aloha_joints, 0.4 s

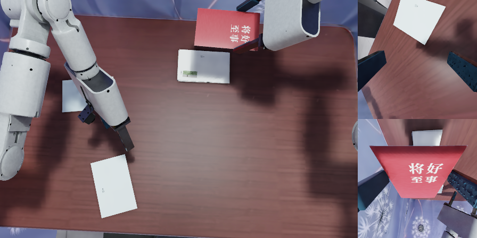R joints -32 95 98 -59 20 109 102, 578 -152 187, 11 47 -88, -99 10 -7, 90. L joints -141 -101 -85 50 -19 -130 27, 358 132 92, -52 -18 -83, 60 61 -51, 93. Camera 232 -14 785, 23 0 -97, 0 -100 0
[-2.464, -1.762, -1.475, 0.871, -0.328, -2.267, 0.468, 0.99, -0.552, 1.653, 1.711, -1.025, 0.352, 1.905, 1.781, 0.96]

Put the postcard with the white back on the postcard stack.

[-2.390, -1.759, -1.563, 0.804, -0.227, -2.323, -0.159, 1.00, -0.552, 1.653, 1.711, -1.025, 0.352, 1.905, 1.781, 0.91]
